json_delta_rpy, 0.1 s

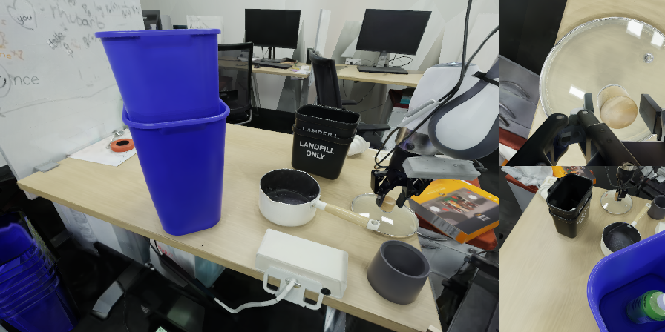R 405 -98 53, 1 0 -100, 66 75 1, 51. Camera 260 508 465, 66 -54 -53, -62 -78 2

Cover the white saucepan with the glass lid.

{"arm": {"position": {"x": 0.5, "y": 0.0, "z": -0.1}, "grip": 0.11}}
